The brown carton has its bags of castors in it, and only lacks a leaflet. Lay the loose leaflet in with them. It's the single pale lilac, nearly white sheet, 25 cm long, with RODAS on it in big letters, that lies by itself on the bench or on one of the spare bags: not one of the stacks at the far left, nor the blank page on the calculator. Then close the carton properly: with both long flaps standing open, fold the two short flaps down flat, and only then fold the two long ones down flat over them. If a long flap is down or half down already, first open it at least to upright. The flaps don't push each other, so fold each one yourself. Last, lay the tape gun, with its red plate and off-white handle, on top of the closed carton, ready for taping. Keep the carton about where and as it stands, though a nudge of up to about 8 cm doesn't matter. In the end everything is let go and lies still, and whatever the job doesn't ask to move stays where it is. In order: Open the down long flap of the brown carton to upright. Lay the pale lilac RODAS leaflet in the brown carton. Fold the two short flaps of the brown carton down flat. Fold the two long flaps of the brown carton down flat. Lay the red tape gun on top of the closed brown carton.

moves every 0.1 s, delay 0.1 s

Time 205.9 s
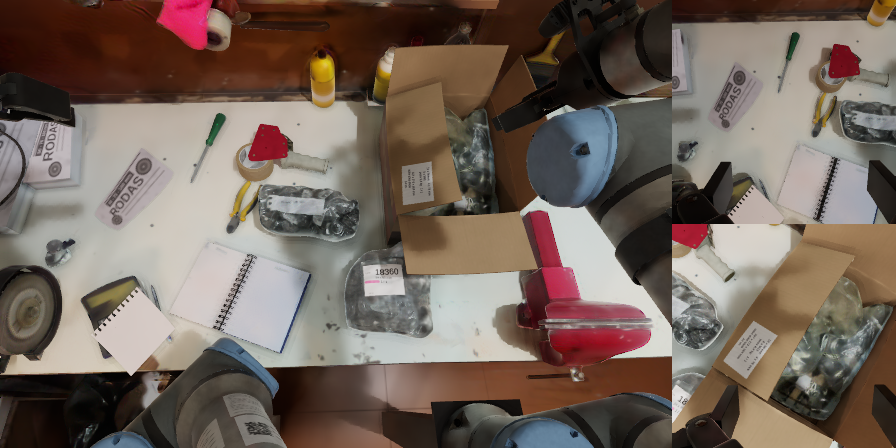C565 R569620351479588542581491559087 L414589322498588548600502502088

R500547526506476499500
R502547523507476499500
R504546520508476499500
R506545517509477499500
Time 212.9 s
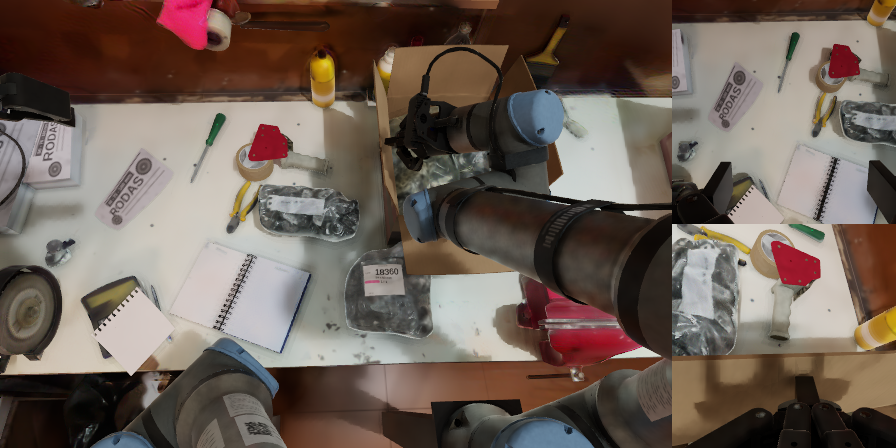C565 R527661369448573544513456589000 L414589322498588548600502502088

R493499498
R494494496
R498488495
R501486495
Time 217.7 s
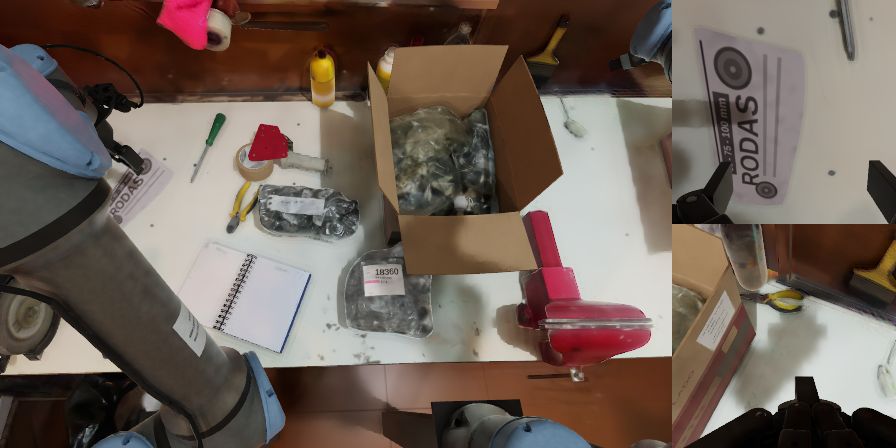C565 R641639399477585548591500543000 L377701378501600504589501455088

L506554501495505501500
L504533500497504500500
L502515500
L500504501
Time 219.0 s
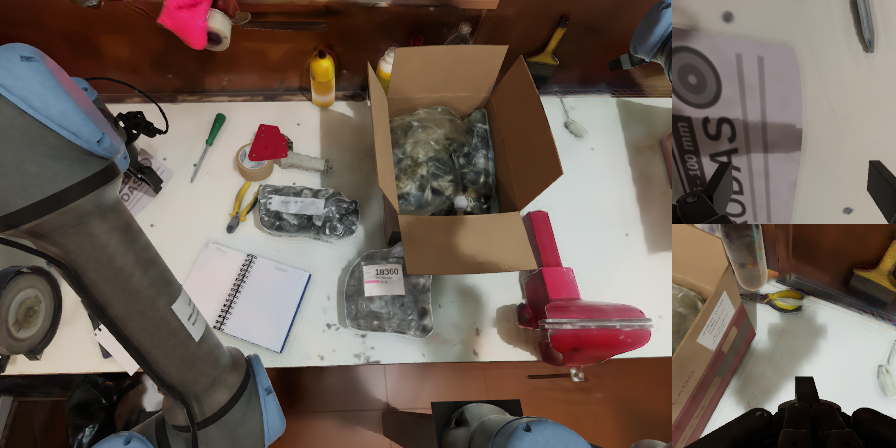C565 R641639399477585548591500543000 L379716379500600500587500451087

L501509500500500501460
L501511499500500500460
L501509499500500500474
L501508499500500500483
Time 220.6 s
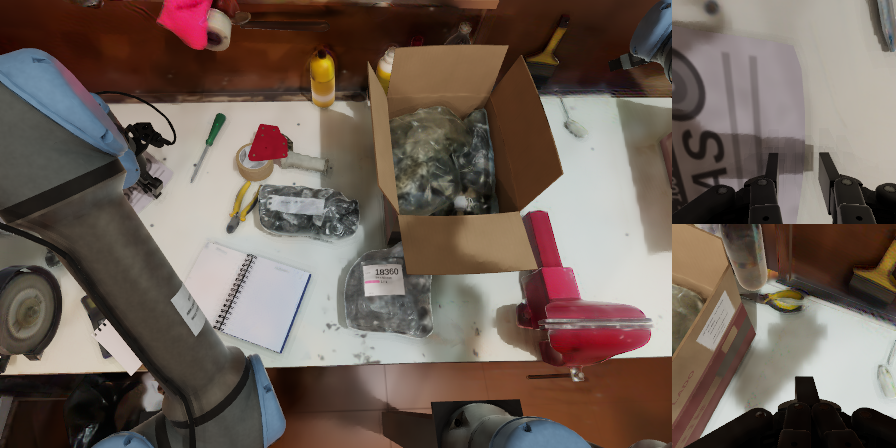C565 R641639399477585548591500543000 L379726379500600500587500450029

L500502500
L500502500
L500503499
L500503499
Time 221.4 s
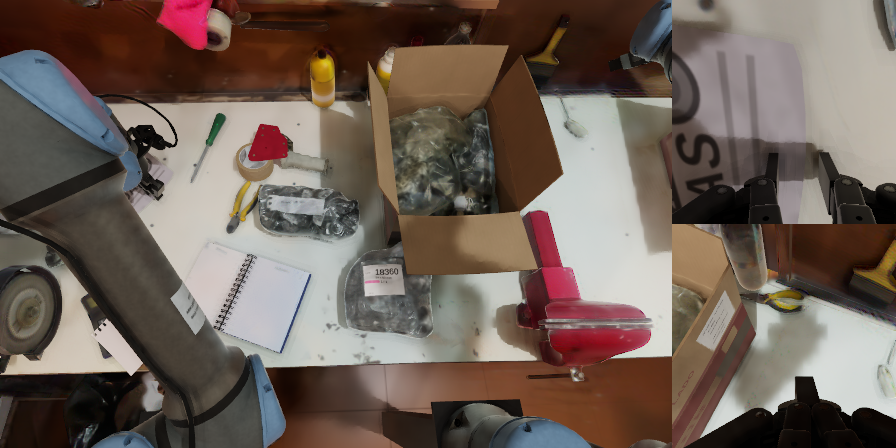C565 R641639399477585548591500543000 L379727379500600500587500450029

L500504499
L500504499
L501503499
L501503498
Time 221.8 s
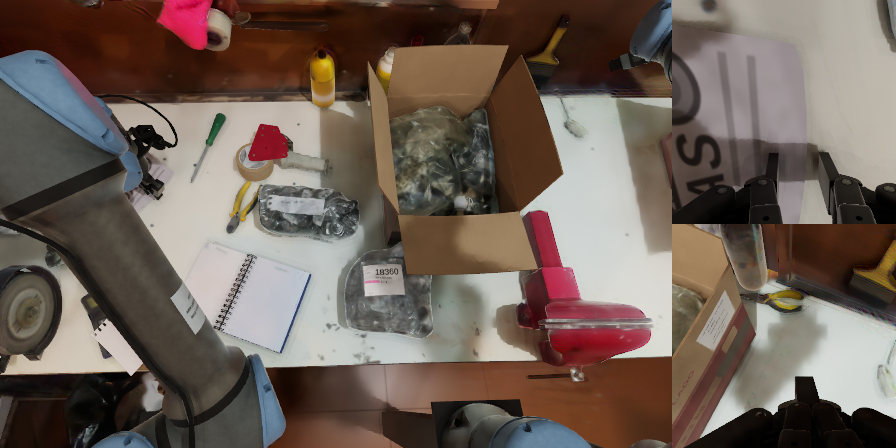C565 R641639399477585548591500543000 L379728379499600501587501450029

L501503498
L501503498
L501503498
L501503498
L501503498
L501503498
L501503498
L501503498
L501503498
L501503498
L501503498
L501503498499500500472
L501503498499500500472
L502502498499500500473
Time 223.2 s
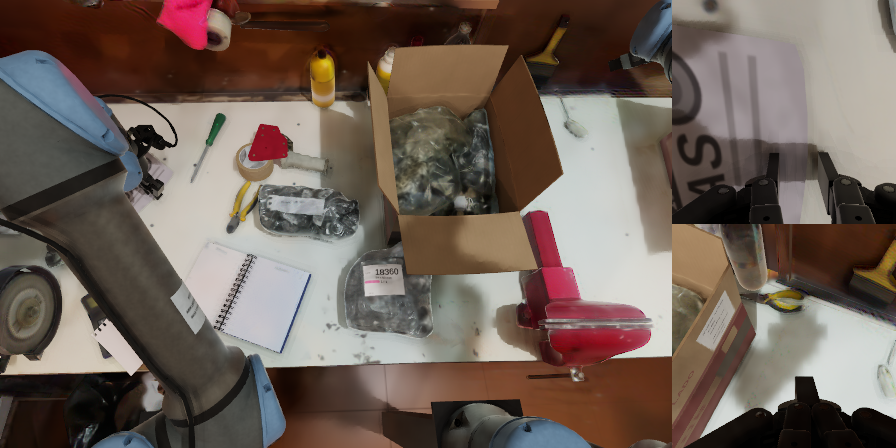C565 R641639399477585548591500543000 L379727379499600501587501450013

L502500497499500499487
L501501498499500500492
L501500498500500499492
L500497498500500500492
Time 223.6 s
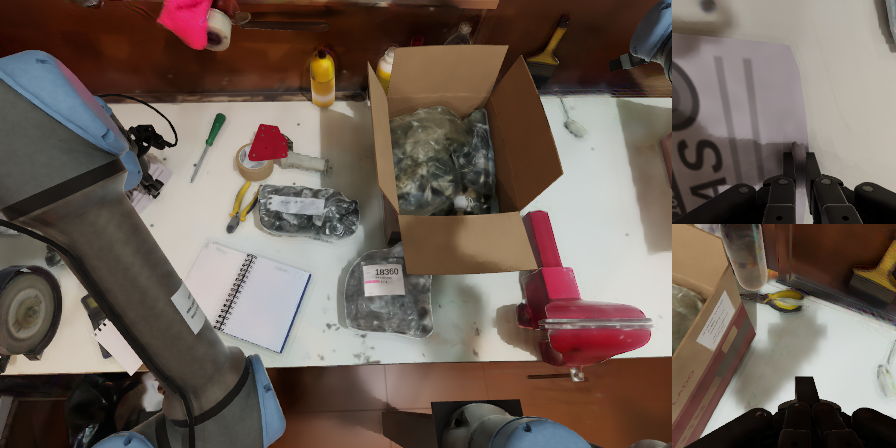C565 R641639399477585548591500543000 L379727379499600500587500450009

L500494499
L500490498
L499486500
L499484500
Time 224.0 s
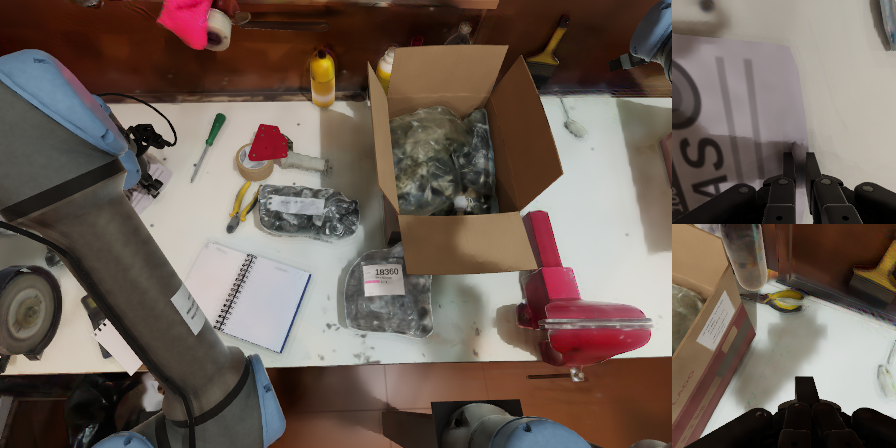C565 R641639399477585548591500543000 L379725379500600500587500450009

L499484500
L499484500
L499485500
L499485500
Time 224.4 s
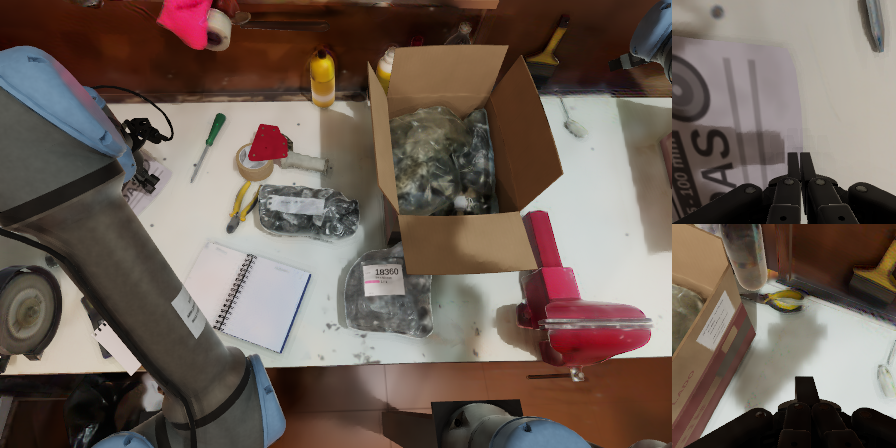C565 R641639399477585548591500543000 L379720379500600500587500450001

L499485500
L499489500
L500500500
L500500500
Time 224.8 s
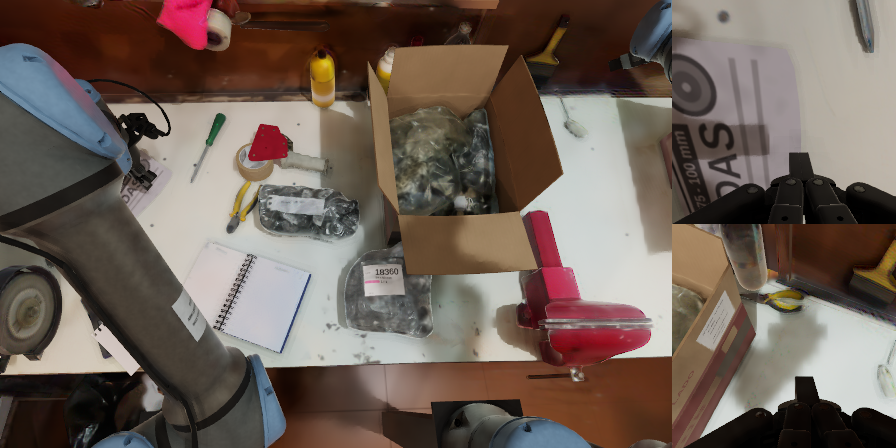C565 R641639399477585548591500543000 L379717379500600500587500450001

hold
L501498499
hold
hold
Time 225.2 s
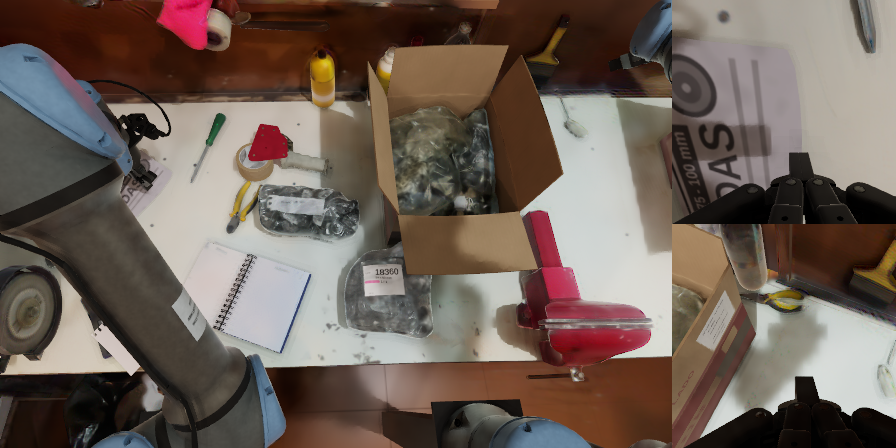C565 R641639399477585548591500543000 L380717379500600500587500450001

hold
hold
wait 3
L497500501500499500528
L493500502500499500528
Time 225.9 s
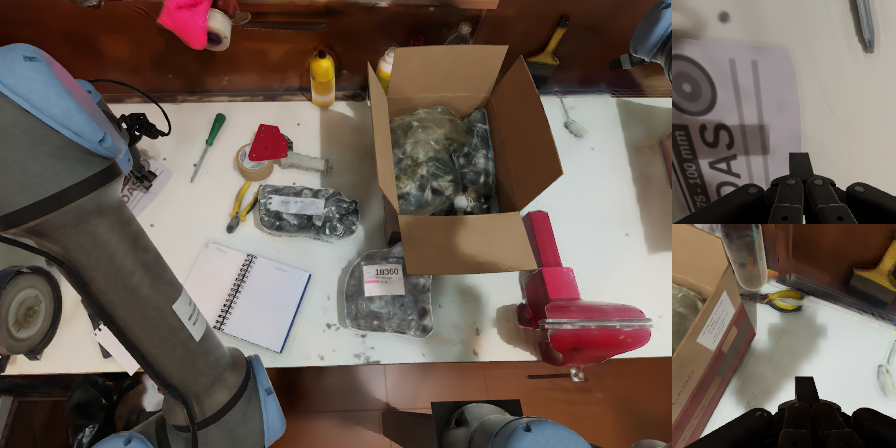C565 R641639399477585548591500543000 L380717379500600500587500450002

L489500504500498500527
L486502504500497500514
L485503505500497499500
L485503505500497499500
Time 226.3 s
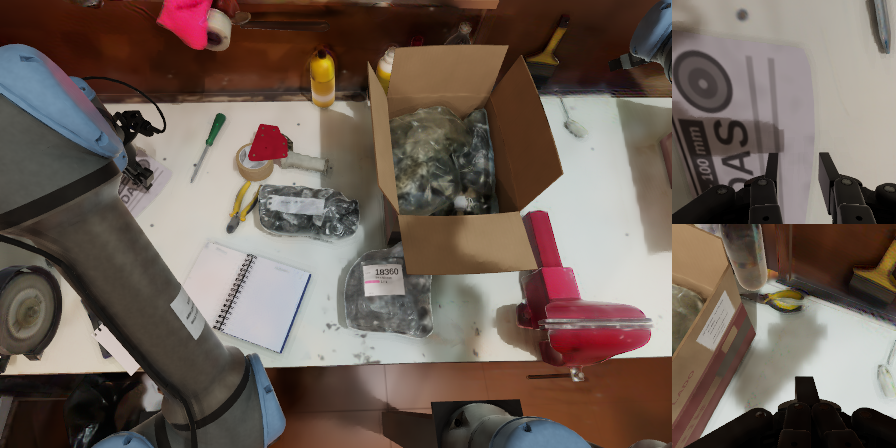C565 R641639399477585548591500543000 L375717380499600500588501453029

L485503505500497499500
L486503504499497500500
L485503504499497500500
L485503505500497500500
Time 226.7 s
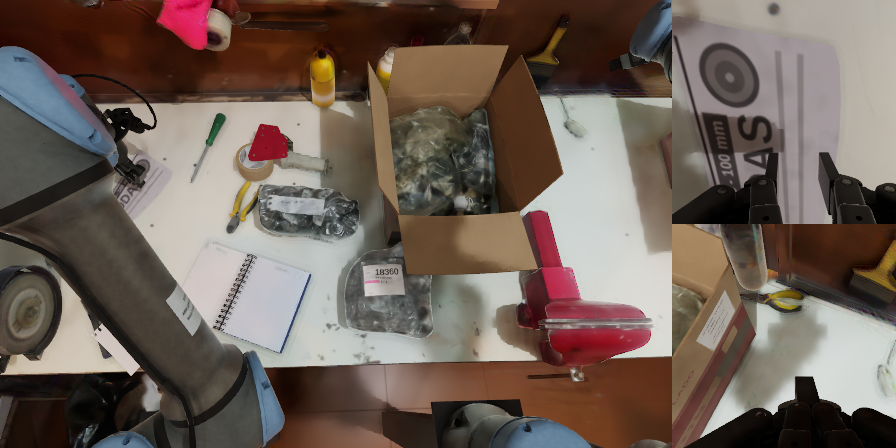C565 R641639399477585548591500543000 L371717382500600500590500456029

L485503505500497500500
L485503505500497500500
L485503505500497500500
L485504504500496500500
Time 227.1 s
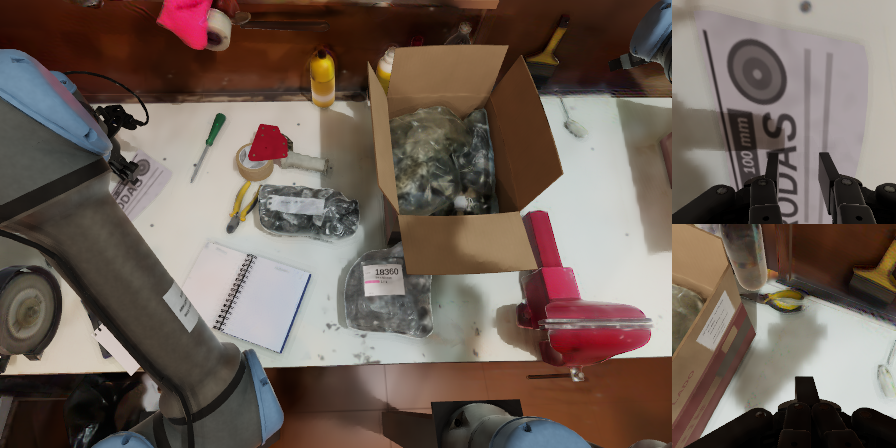C565 R641639399477585548591500543000 L365717384500600500591500459029

L486503504500497500500
L486503504500497499500
L485503505500497499500
L485503505500497499500
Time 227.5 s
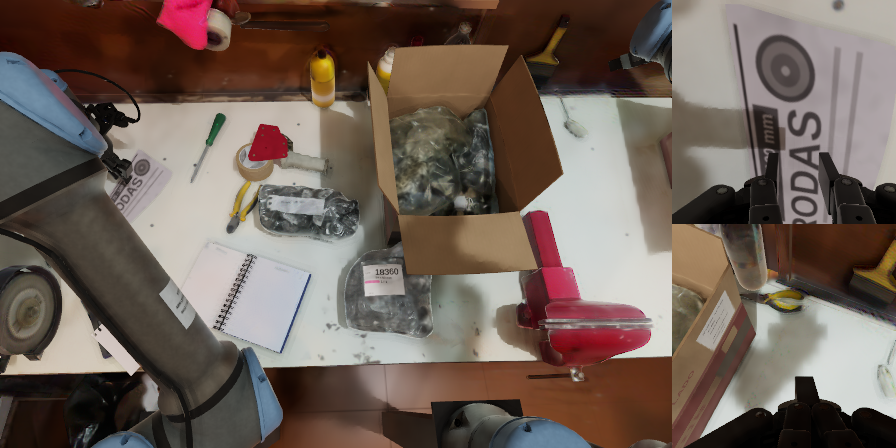C565 R641639399477585548591500543000 L361717386500600500593500463029

L486504505500497500500
L486505504500497500500
L491505503
L491506502
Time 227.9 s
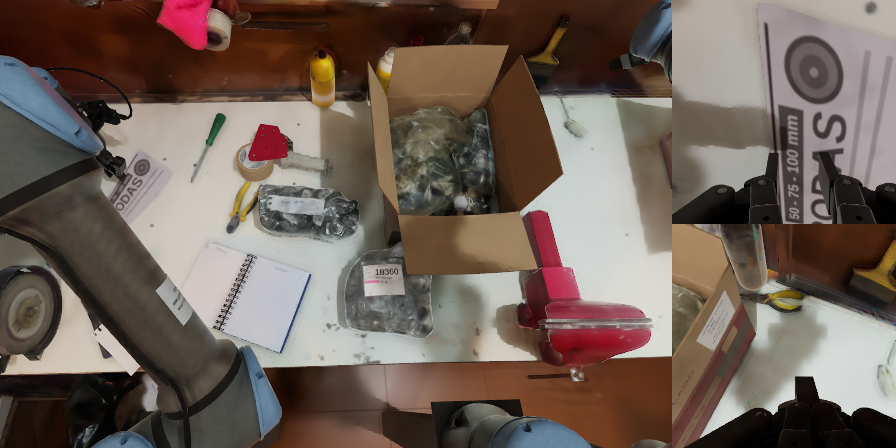C565 R641639399477585548591500543000 L356718388500600500594500466029

L492507502499498500500
L491508502
L494509501
L495509500
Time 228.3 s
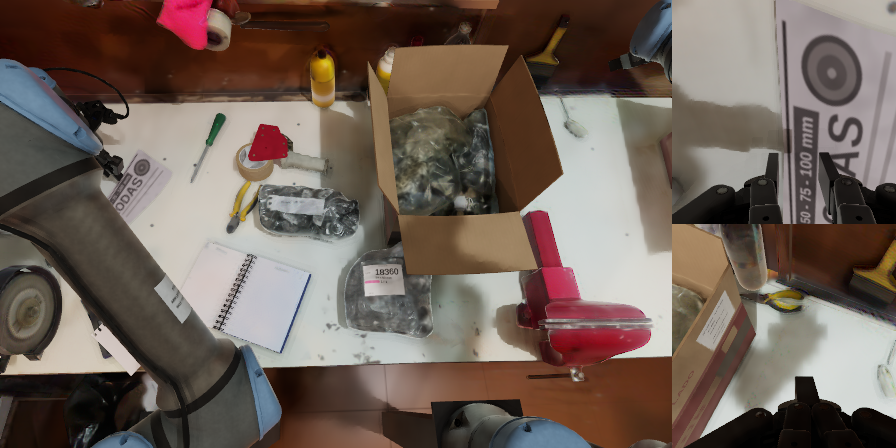C565 R641639399477585548591500543000 L354720389500600500595500468029

L495509500
L495508501500499500500
L497508501
L498508500
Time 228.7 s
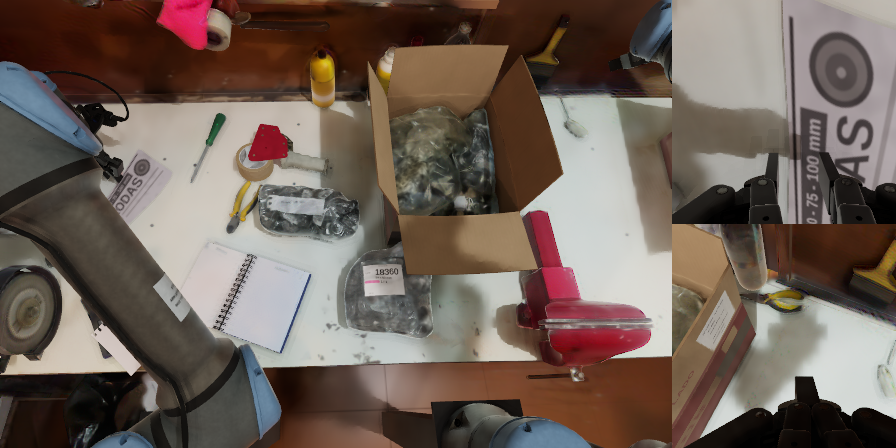C565 R641639399477585548591500543000 L353722389500600500595500468029

L498508500
L498507500
L498507500
L498506499
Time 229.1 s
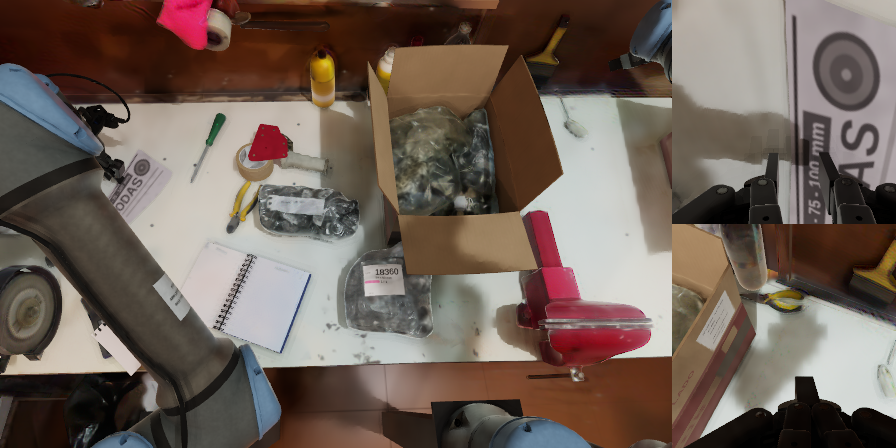C565 R641639399477585548591500543000 L353724389500600500595500468029

L498506499
L498505499
L499506499
L499505499
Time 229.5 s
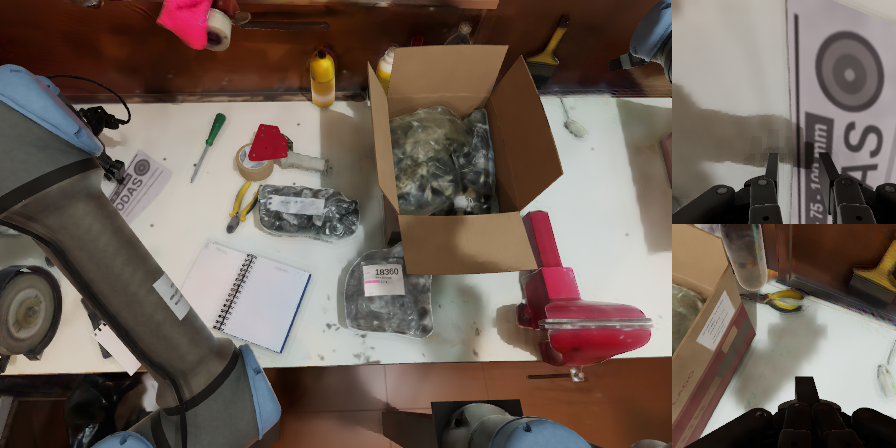C565 R641639399477585548591500543000 L353725389500600500595500469029

L499505500
L499505500
L499506499
L499505500
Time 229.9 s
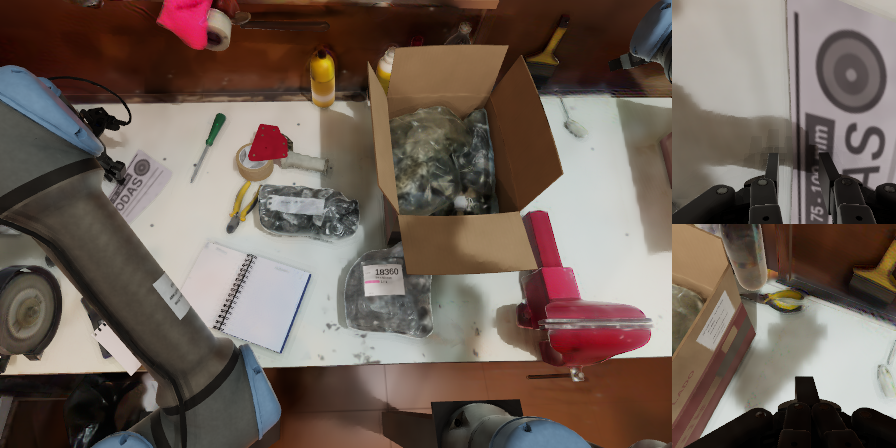C565 R641639399477585548591500543000 L353726389500600500595500469029

L499506499
L499506499
L499505500
L499505499
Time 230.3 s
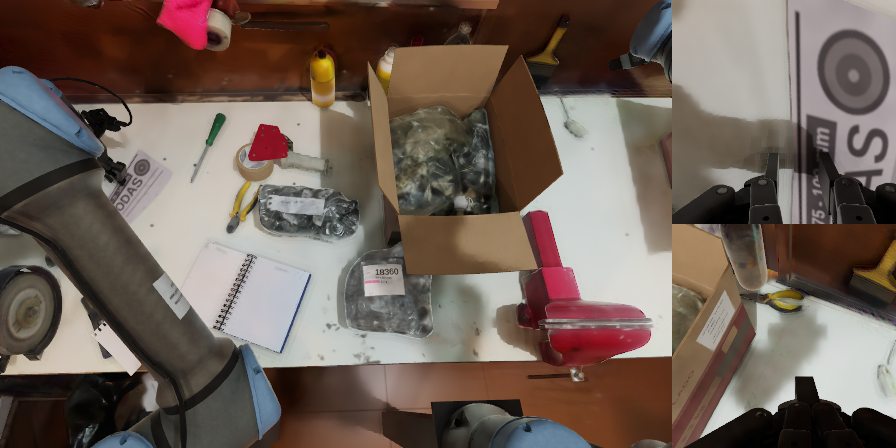C565 R641639399477585548591500543000 L353727389500600500595500469029

L499504499
L499503500
L499503499
L499503499
L499503499
L499502500
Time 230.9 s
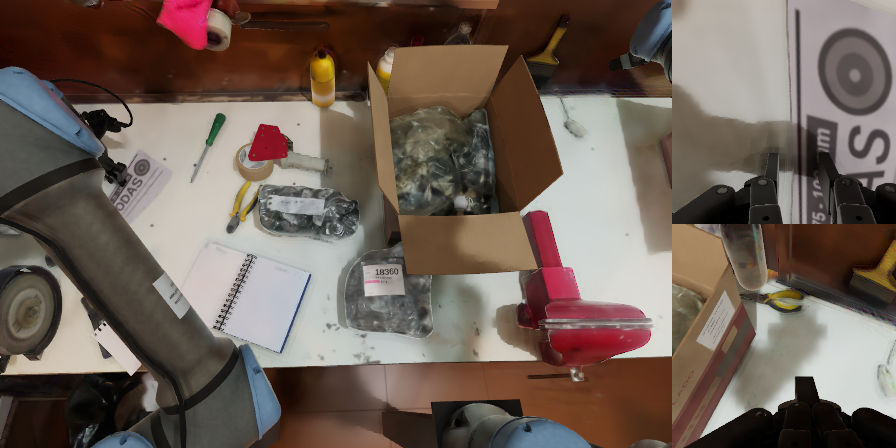C565 R641639399477585548591500543000 L353728389500600500595500469029

hold
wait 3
L500501499500500500472
L500501499500500500472
L500501499500500500473
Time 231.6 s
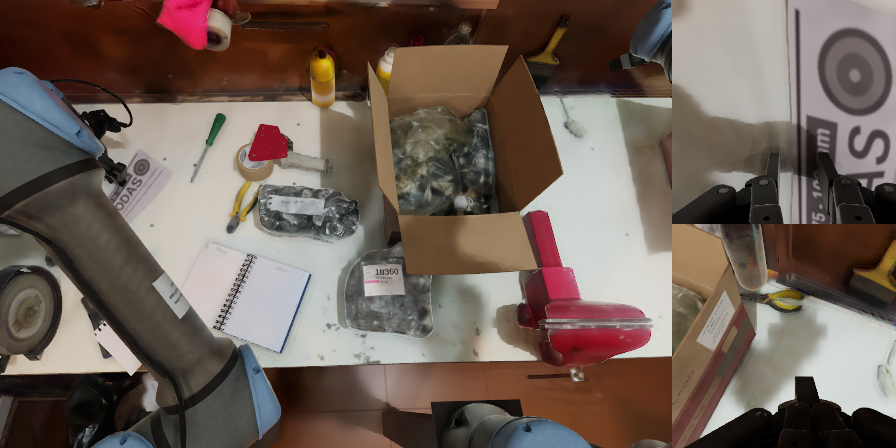C565 R641639399477585548591500543000 L352727390500600500595501469012

L502500498500500499489
L501499499500500500492
L501499499500500500492
L501499500500500500492
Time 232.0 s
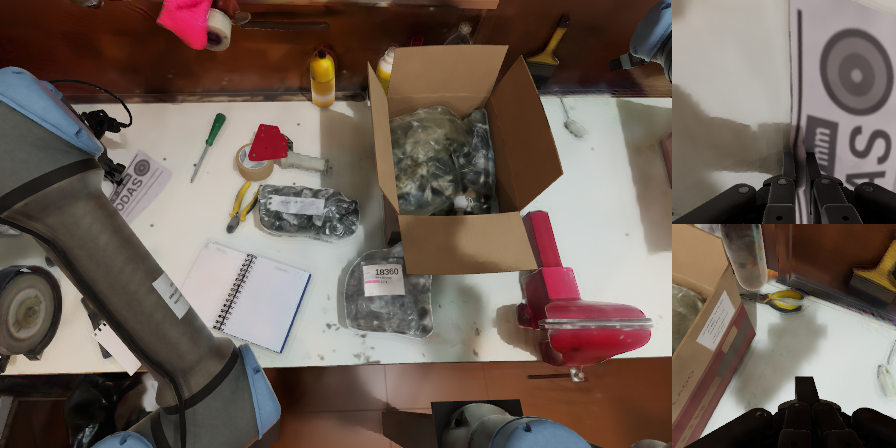C565 R641639399477585548591500543000 L352727389500600500595500469009

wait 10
L501497500
L501494500
L501491500
L500488501
L500487501
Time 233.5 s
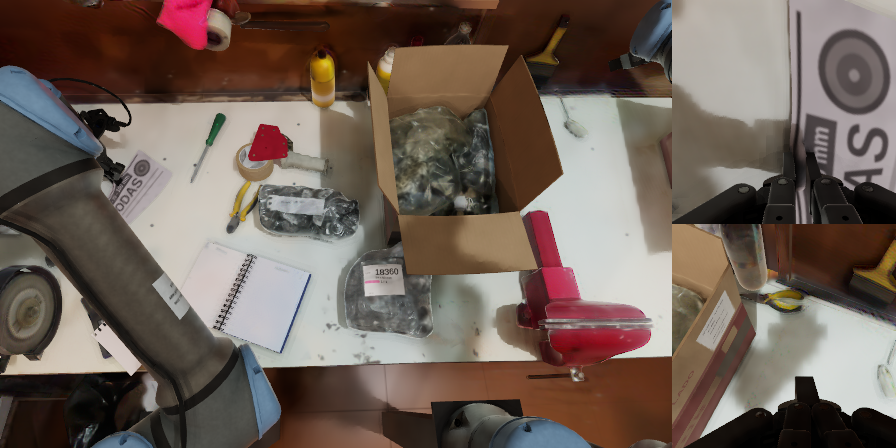C565 R641639399477585548591500543000 L353725389500600500595500469009

L500487501
L500486501
L500487501
L500490500
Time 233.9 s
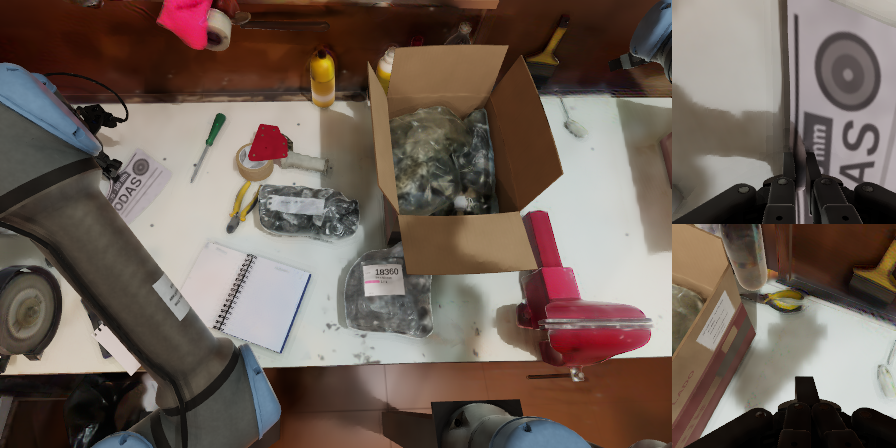C565 R641639399477585548591500543000 L352721389500600500595500469009

L501495500
L501497500
L500498501
L500498501
L500498501
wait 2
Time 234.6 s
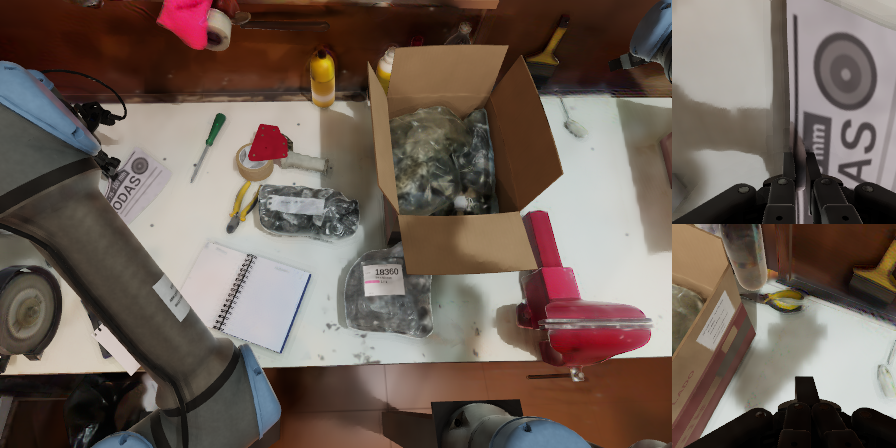C565 R641639399477585548591500543000 L353720389500600500595500469009

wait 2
L502493501
L508473503500499500492
L519445506500498499492
L531416506500497498492
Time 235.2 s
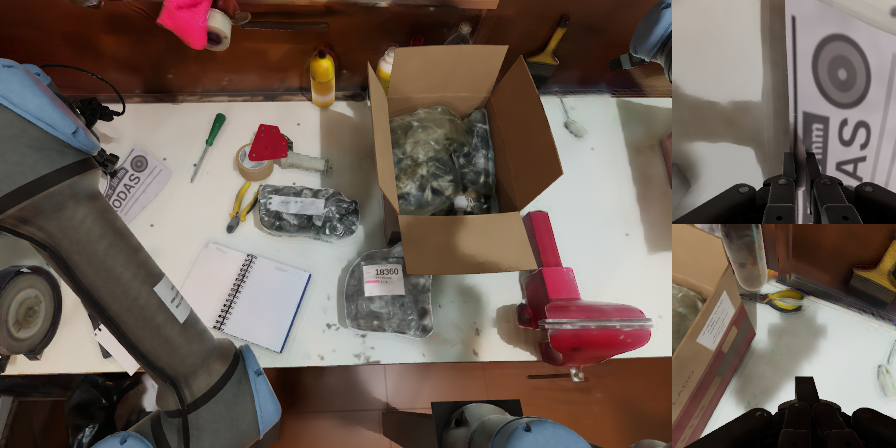C565 R641639399477585548591500543000 L355712390500600500595499470009

L543393501501497498492
L554375493501497498492
L566366481501496498492
L576362468500496497492
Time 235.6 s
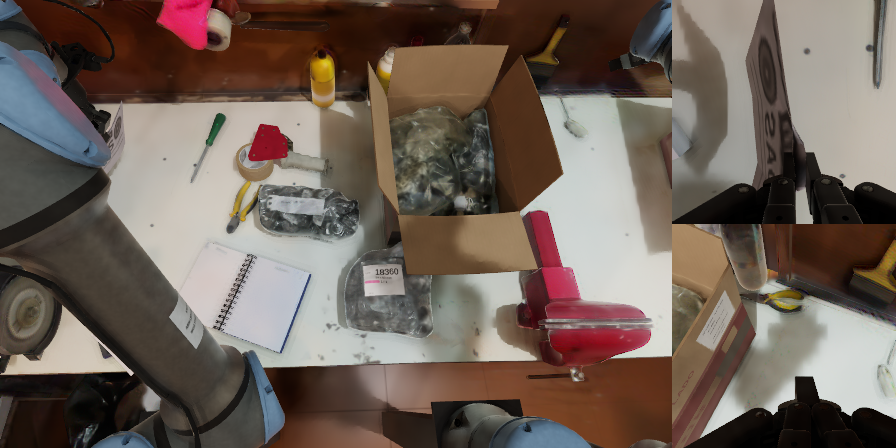C565 R641639399477585548591500543000 L374669387504600500596497474009

L551411476500497498492
L554416466500498498492
L563410452499497498492
L556420457
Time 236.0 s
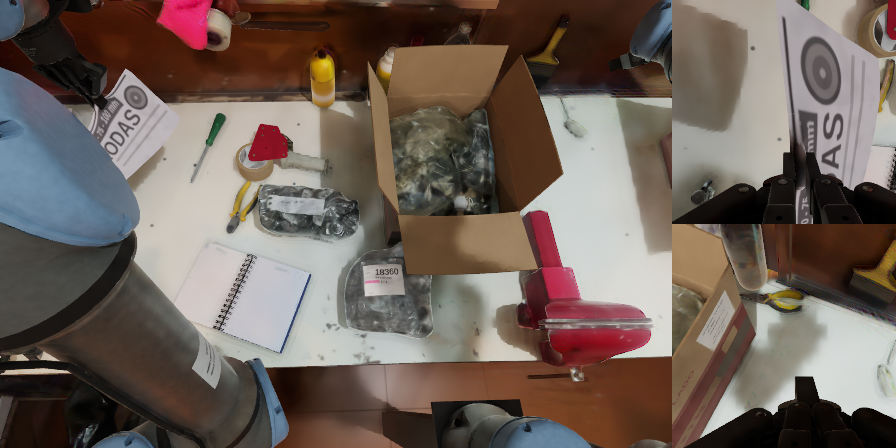C565 R641639399477585548591500543000 L396631374506600501597494478009

L553430453500497498492
L556432444500497498492
L572416424500497498492
L560436430499497498492
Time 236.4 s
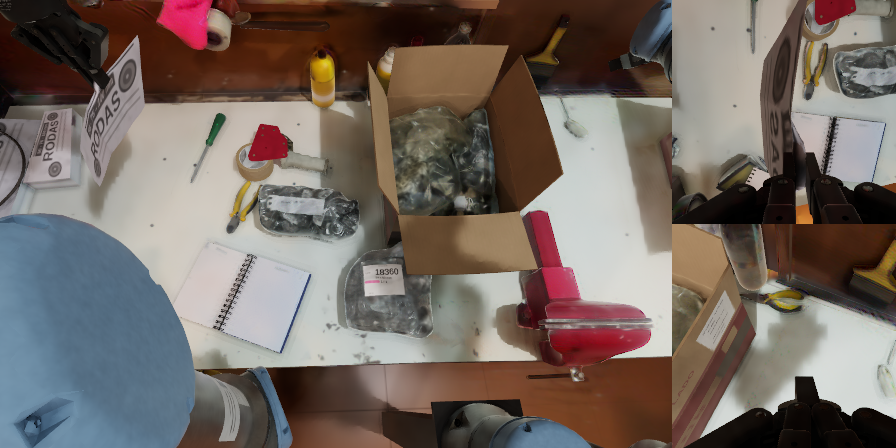C565 R641639399477585548591500543000 L418603352508600501598492481009

L545456445
L528475465
L512490485
L503499496
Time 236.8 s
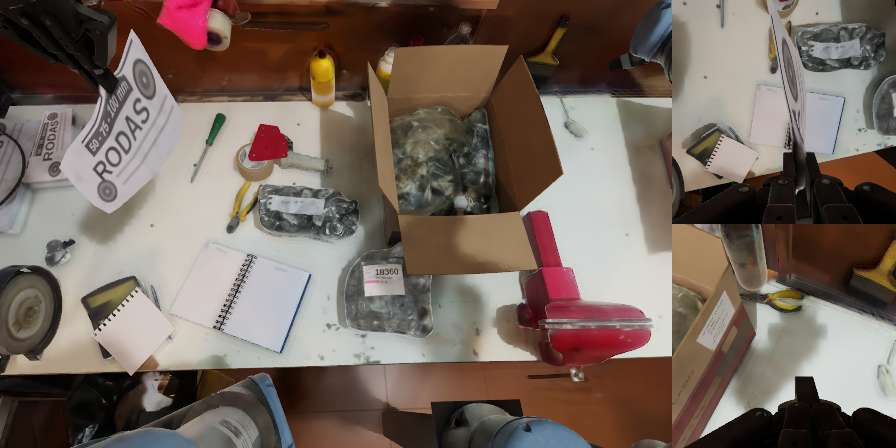C565 R641639399477585548591500543000 L430591337510600500598491483009

hold
hold
hold
L502501506
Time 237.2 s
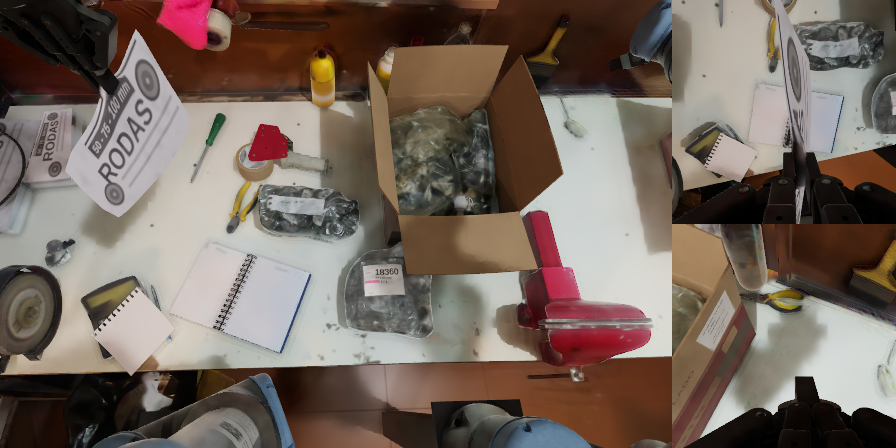C565 R641639399477585548591500543000 L430591337510600500598490483009

L511501521500499500492
L525502543501498499492
L543505564502497499492
L563510580503496498492
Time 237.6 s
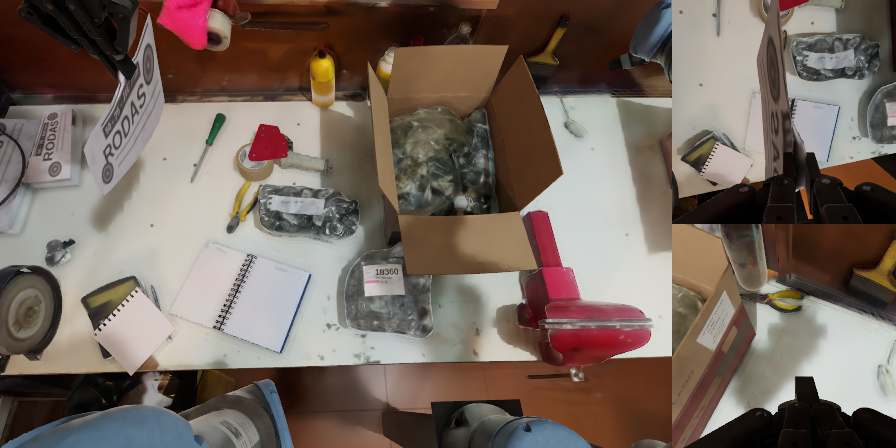C565 R641639399477585548591500543000 L438592349511599502598490485009

L586517589503495497492
L610527591503495496492
L633536585502495495492
L591526552501497497492
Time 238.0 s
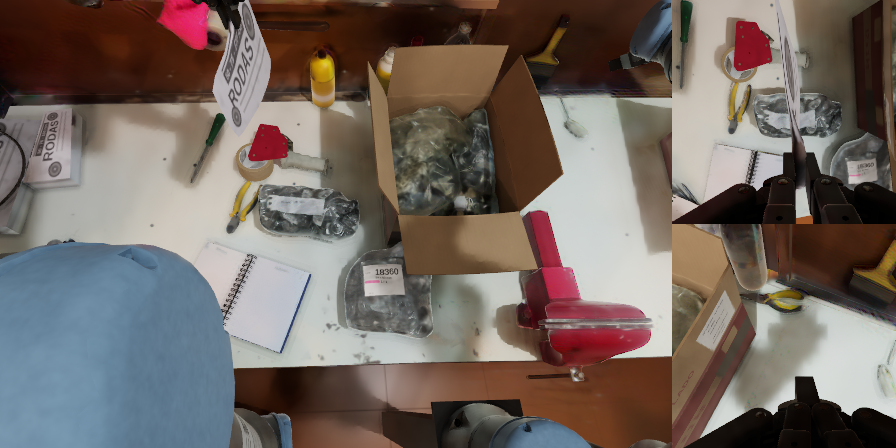C565 R641639399477585548591500543000 L476600381515599506599486491009

L602532542500497496492
L624540535500497496492
L611536529500498496492
L609539515499498496492
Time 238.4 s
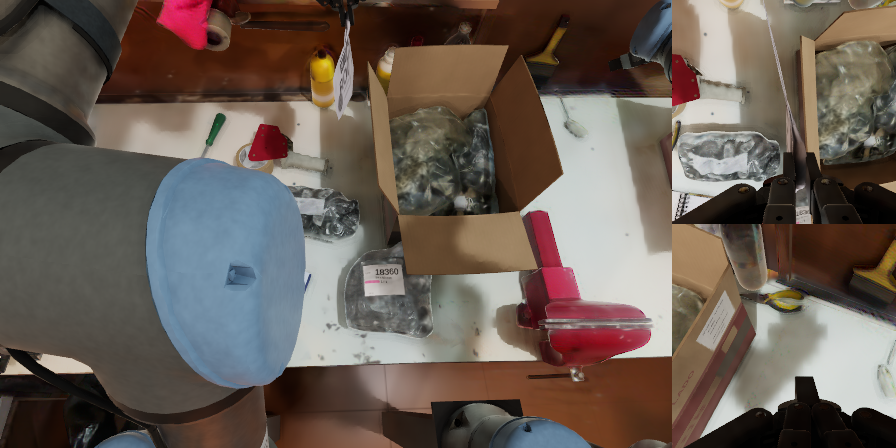C565 R641639399477585548591500543000 L518613394519598507598481494009

L620544505499497495492
L607539502499498496492
L592538492498498497492
L587537487498498497492
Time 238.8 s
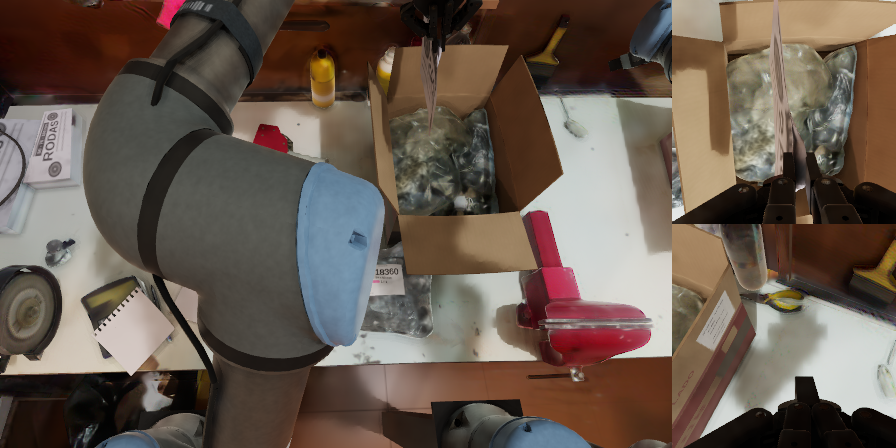C565 R641639399477585548591500543000 L557627393524597506597476498009

L602542481498498496492
L561527485499499497492
L527513493
L506505499
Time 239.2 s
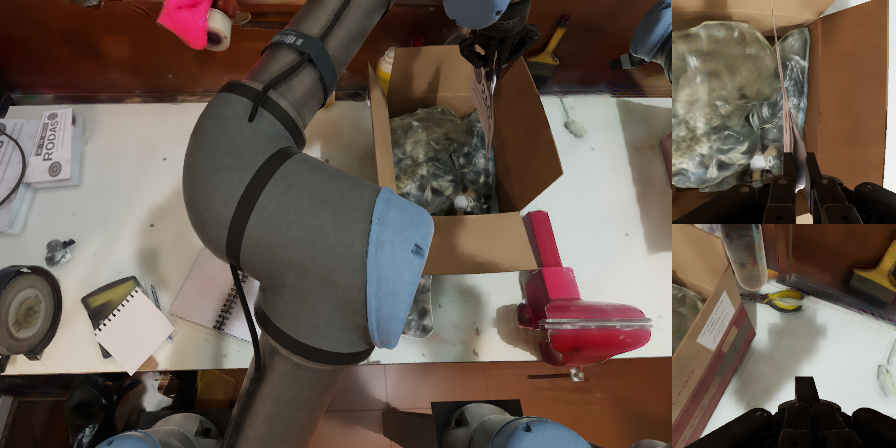C565 R641639399477585548591500543000 L578635388528596505596472499009

L500504500
L500503500
L500503500
hold
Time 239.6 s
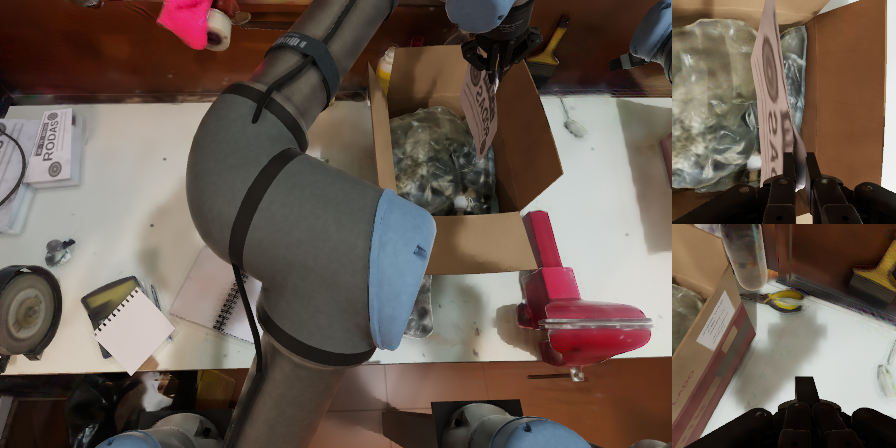C565 R641639399477585548591500543000 L578636388528596505596472499009

hold
L500504501
L501508501
L501513500
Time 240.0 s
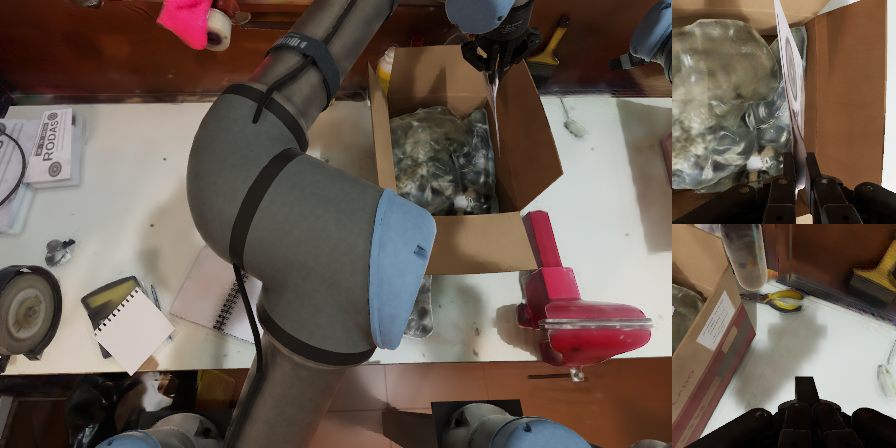C565 R641639399477585548591500543000 L579637388528596505596472499009

L501515500
L501516499
L501516500
L501517499
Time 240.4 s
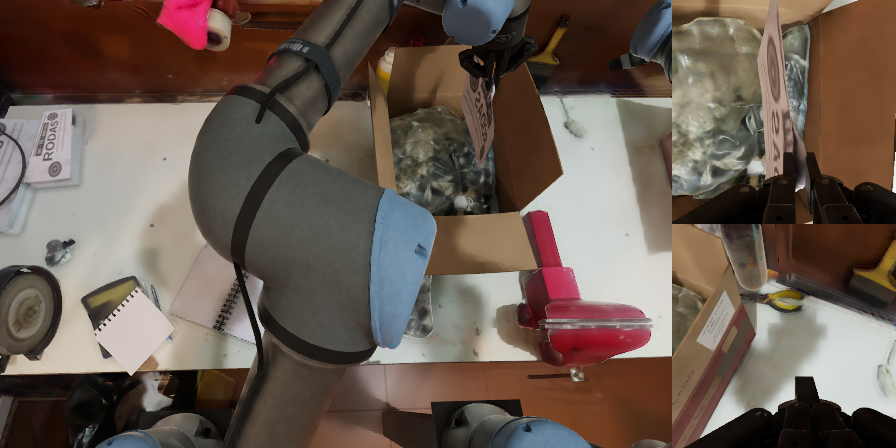C565 R641639399477585548591500543000 L579643388528596505596472499009

L502516500
L502516499
L502517500
L501517499
